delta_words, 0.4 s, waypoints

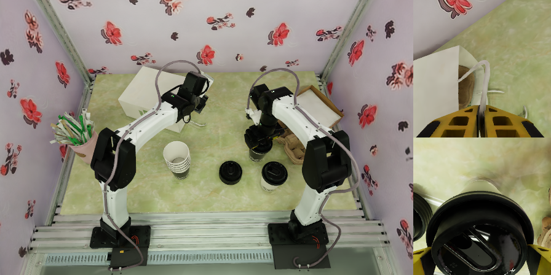R 202 839 480, 1 100 -2, 91 0 42, 75. L -43 769 645, 13 65 75, 84 34 -43, 4. Camera 965, 0 86 51, 100 0 0

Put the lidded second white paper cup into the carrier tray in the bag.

R up 15 tipaway 0 close 4 L left 1 down 6 near 2 tipnear 1 close 4
